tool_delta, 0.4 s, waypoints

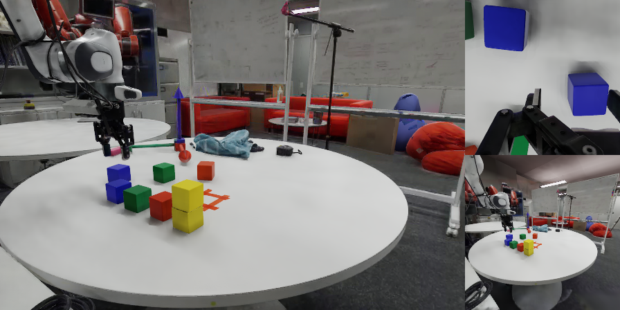R -341 230 816, 1 100 2, -88 0 48, 72. Camera 322, 0 26 96, 100 0 0

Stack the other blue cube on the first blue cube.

R474532524501504496500
